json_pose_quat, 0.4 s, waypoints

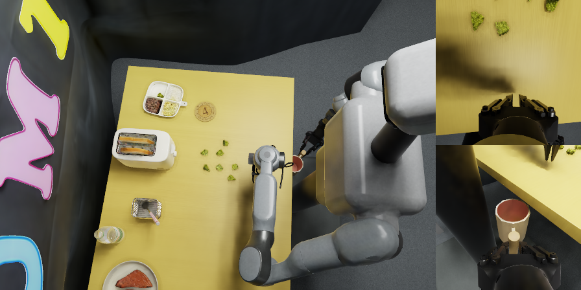R 38 -169 -84, 40 58 -71, 82 -57 0, 22. L 204 -89 31, -13 -19 -97, 3 -98 19, 15. Camera 391 251 1391, 3 -28 -96, -100 -9 0
{"right": {"position": [0.038, -0.169, -0.084], "rotation": [0.180, -0.819, -0.429, -0.337], "gripper": 0.022}, "left": {"position": [0.204, -0.089, 0.031], "rotation": [0.095, 0.993, 0.008, -0.064], "gripper": 0.015}}

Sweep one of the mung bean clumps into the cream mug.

{"right": {"gripper": 0.000}, "left": {"position": [0.268, -0.076, 0.035], "rotation": [0.101, 0.993, 0.060, -0.007], "gripper": 0.016}}
